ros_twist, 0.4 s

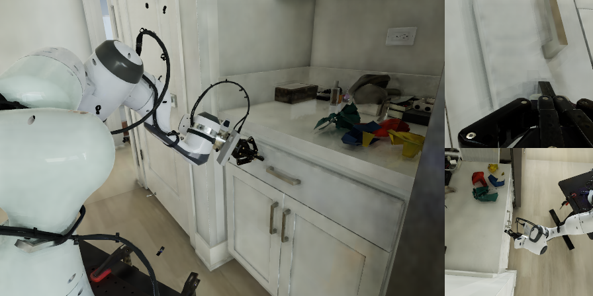R 809 -21 -132, 49 -73 -48, -28 40 -88, 0. Camera -122 -368 316, 81 45 -38, 48 -88 -3

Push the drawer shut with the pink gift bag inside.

twist: {linear: {x: 0.000, y: 0.000, z: -0.001}, angular: {x: 0.00, y: 0.00, z: 0.00}}
gripper: {position: 0.000}
